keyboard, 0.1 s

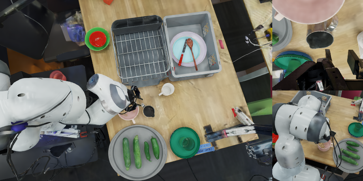R 21 943 87, 55 82 -16, 27 0 96, 31. Camera 1114, 0 99 16, 100 0 0

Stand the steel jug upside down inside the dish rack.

> d2 f2 s1
